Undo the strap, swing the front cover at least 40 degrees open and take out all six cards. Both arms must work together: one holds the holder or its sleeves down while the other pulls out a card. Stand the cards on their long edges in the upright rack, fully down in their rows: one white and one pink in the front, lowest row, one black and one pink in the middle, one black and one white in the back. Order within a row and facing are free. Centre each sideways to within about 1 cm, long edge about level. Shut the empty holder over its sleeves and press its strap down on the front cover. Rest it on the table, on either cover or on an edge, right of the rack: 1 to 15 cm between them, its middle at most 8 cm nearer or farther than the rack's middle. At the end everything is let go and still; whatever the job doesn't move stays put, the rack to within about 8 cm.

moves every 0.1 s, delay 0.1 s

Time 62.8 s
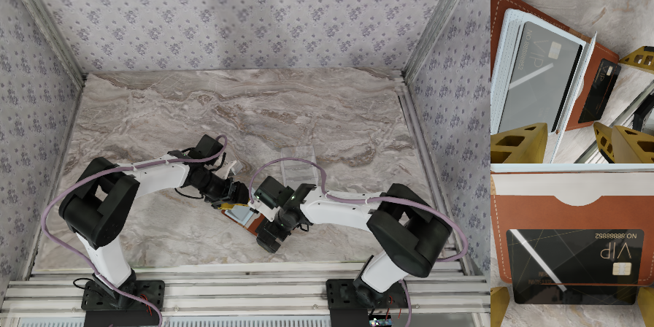C560 R519740336485598511559500580092 L496729348567572483571431487042

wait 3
R500500500501500500495
R500500500501500500495
R500500500501500500494
R500500500501499500494
R500500500500499500494
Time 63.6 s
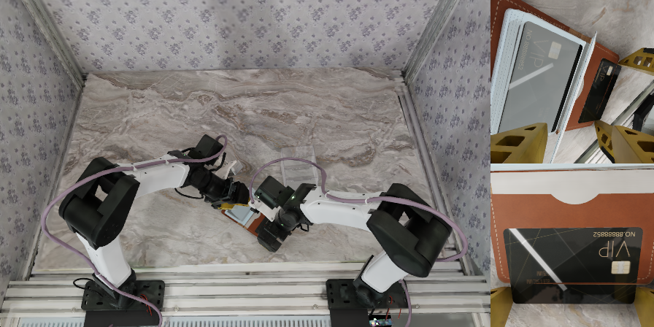C560 R519740336486598511560500580086 L496729348567572483571431487042

R500500500500499500494
R500500500500499500495
R500500500500499500495
R500500500500499500507
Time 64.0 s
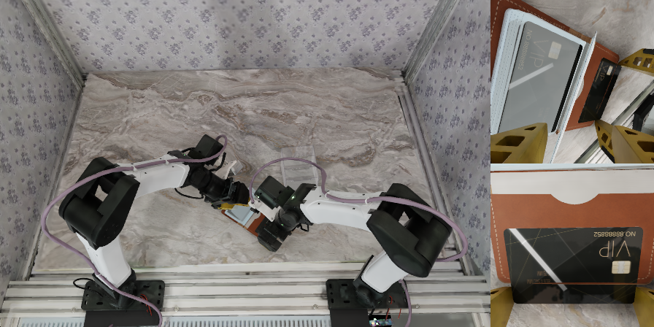C560 R519740336486598511560500580084 L496729348567572483571431487042

hold
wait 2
R500496500503499503500
R499491500505499506500
R500489500508499511500
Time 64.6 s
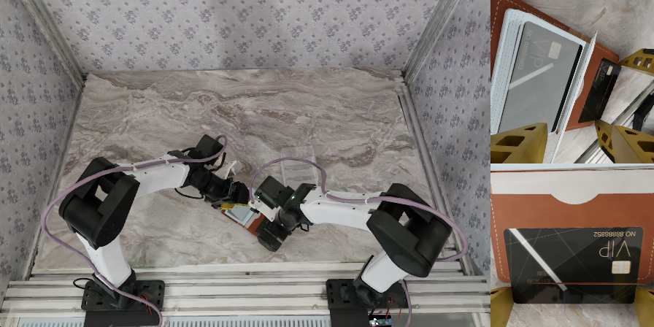C560 R519740336485598511560500580084 L496729348567572483571431487042

R498488502511499515500
R496488504513499517500 L501499499
R493489506513499519500 L502499499500499500500
R490488507514499520500 L506498498500495500500
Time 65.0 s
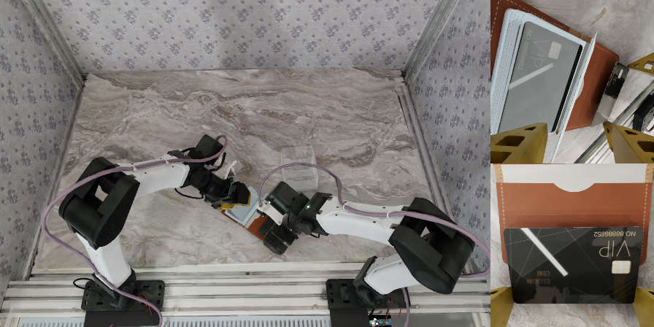C560 R521738335476595519560499580084 L496729348567572483571431487042

R489487508514499521500 L510497496501492500500
R487486508515498522500 L515495495502490500500
R487485508514498522500 L516492496503489499500
R486485507511498518500 L514488503505490497500
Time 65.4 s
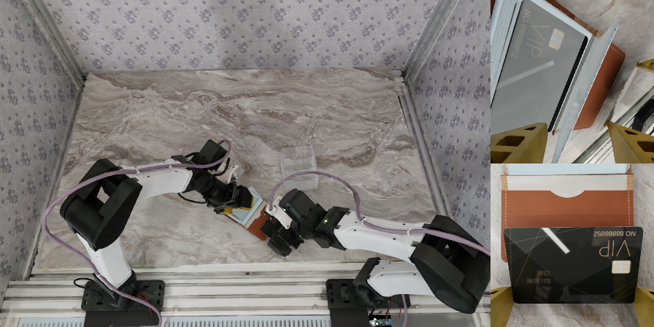C560 R522737335463588530560498580084 L498731345566574484574433494042

R485484507509498516500 L512487505506493496500
R484485506508497514500 L511489504506495496500
R488488503506497512500 L510490501505497497500
R489489502505497510500 L511490499505498497500
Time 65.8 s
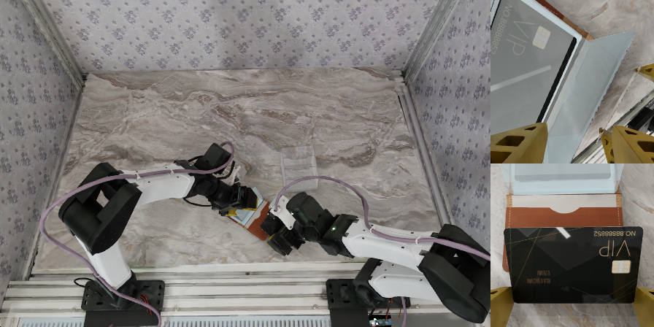C560 R521736337456582537561498579085 L501730344566574488574433497042

R489490502504498509500 L511489499505498496500
R490491501503498508500 L511489499506498496500
R491492500502498508500 L509489501506498496500
R492493500502498507500 L506489502506498496500
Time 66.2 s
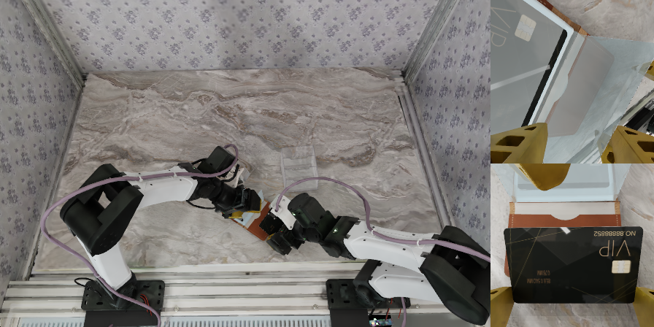C560 R520735337453579538560498580085 L503730343566574488574433498042

R494494500501498505500 L504489504505498496500
R496496501 L504489504505499496500
R499498501 L504489503505499496500
L504489504506499496500
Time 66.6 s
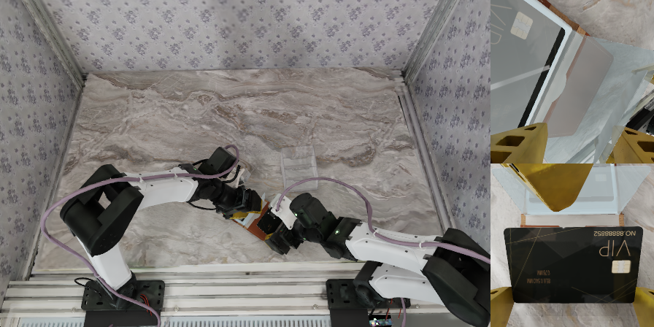C560 R518733337448576538559500581085 L504730343566574489574433498042

L503490503505499497500
L503494502504500498500
L502498501
hold
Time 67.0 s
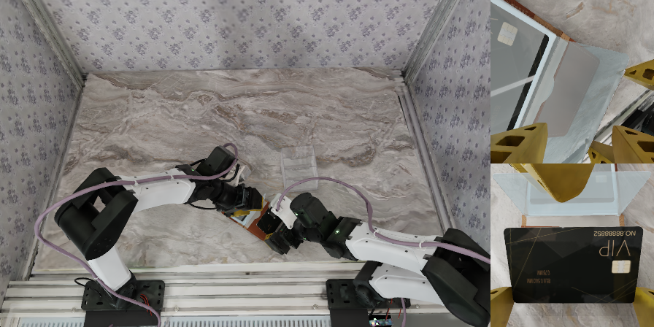C560 R518733337447576538559500581085 L505727344569572493572431495042

hold
hold
hold
hold
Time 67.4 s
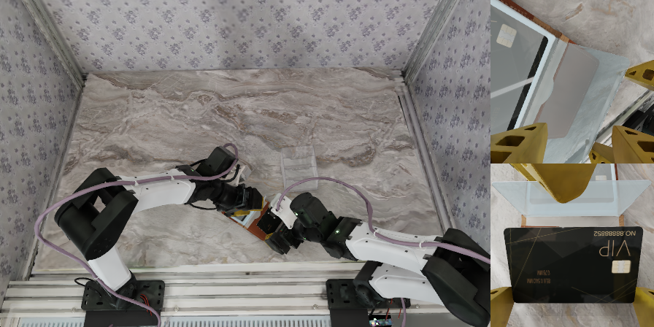C560 R518733337447576538559500581085 L505727344569572493572431495042

hold
hold
hold
hold
